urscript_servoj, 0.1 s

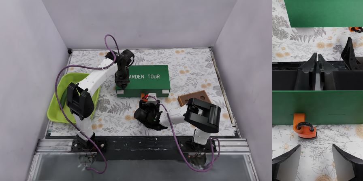R joints 71 97 38 10 62 46, 240 -42 58, 94 -1 -35, -1 -100 0, 60. L joints -33 106 101 -76 -5 -32, 293 108 174, 18 -1 -98, 0 -100 1, 4. Camera -209 11 972, 51 3 -86, 1 -100 -3
servoj([1.2306, 1.6986, 0.6590, 0.1818, 1.0858, 0.8085]) # right
rq_move(92) # right
servoj([-0.5762, 1.8563, 1.7698, -1.3273, -0.0798, -0.5671]) # left
rq_move(243) # left

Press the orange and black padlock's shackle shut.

servoj([1.2332, 1.7008, 0.6609, 0.1823, 1.0842, 0.8072]) # right
servoj([-0.5782, 1.8617, 1.7684, -1.3366, -0.0808, -0.5642]) # left
rq_move(244) # left
